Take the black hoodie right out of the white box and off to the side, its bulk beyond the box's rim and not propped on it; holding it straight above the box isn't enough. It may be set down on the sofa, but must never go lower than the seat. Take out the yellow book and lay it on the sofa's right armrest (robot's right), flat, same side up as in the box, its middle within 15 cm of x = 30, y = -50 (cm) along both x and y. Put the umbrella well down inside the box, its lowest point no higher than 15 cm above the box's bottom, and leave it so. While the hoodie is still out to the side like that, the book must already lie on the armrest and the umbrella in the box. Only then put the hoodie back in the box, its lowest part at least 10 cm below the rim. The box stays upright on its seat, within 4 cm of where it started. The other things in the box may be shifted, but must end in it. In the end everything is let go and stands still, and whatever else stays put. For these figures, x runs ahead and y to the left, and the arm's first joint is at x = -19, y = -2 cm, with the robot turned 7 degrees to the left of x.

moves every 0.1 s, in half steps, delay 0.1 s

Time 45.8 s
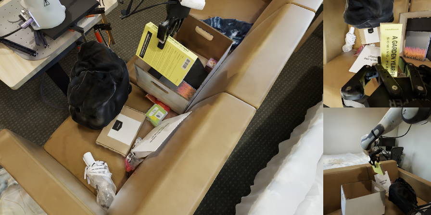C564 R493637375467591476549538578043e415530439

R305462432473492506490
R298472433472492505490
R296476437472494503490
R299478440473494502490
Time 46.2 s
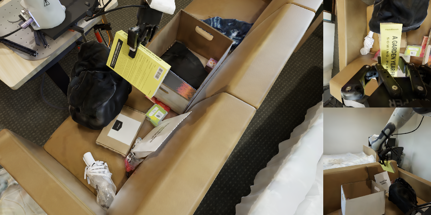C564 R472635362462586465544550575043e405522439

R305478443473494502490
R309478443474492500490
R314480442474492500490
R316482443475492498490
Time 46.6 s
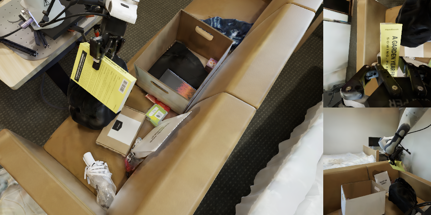C564 R442634346458577451538564567043e391516438

R319482445475492498490
R323484446475492498490
R327484446475492498490
R332486446476492496490
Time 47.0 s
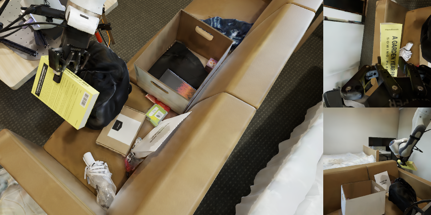C564 R415633332456567440533574559043e381513436

R336488445476490496490
R344498449476490496490
R352506450476492496490
R365524454477492497490
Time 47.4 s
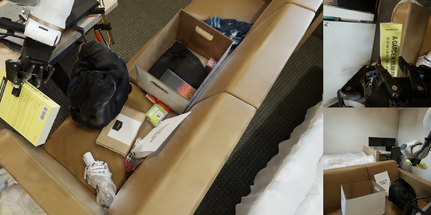C564 R389633320456558431529582550043e375512434

R378540455478492500490
R399560457483494499490
R415572459485494500490
R431582458485496500490
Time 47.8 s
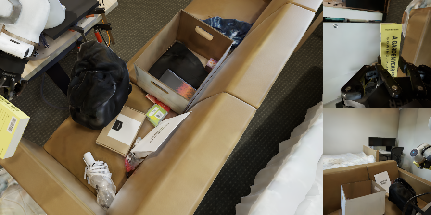C564 R370640313457550425526586543043e378515427

R439588454487496501490
R445602455488496502490e574574403
R452612455489496500490e565586397
R456624460489496500490
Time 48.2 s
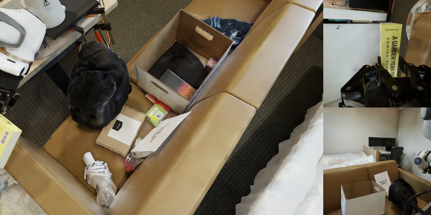C564 R360654307456545422524589538043e390525414

R458628460489496500490
R464626463489496500490
R466622462489496500490
R475594467490496498490
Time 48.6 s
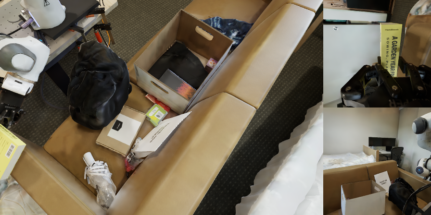C564 R353674303455542421521591536043e398541400

R479568472490496498490
R489530480493496497490
R497502486493498497490
R501482492495498496490
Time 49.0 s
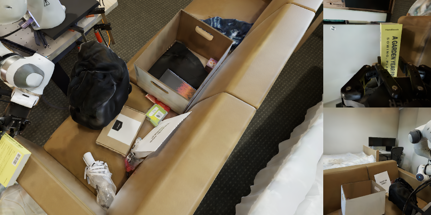C564 R350686300455539420520592534043e401553393

R503476497496498494490
R501476503496498494490
R500476504498498495490
R498476506
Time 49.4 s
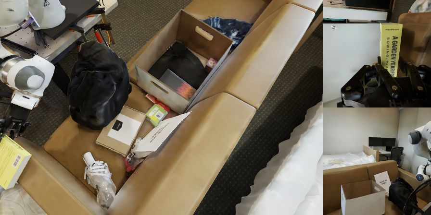C564 R351686299456539419520592534043e401553392

R499476508
R500480511
R500486511
R503494508
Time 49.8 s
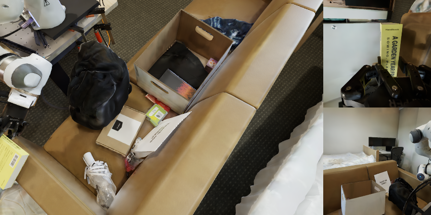C564 R350683299457540419522592533043e400551393

R502500505
hold
R499504497
R500504496
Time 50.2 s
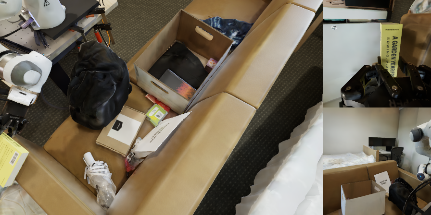C564 R351682300457540419522592533043e399550393

R498504495
R498504495
R496514498498506504490
R494522504497512507490
R496530505496512509490
R499538502496510509490
R501536498496506509490
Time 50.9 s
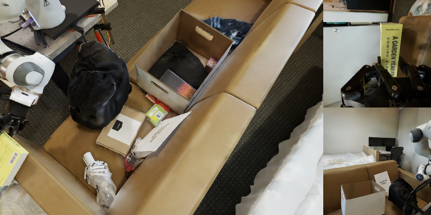C564 R350684302453537420522593530043e400552393

R501532494496504509490
R501526494497502507490
R501520494497502507490
R502516496
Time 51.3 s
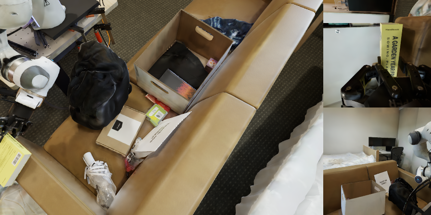C564 R350687301452535419520594528043e402555391

R503514497
R503514497
R503514497
R503512499
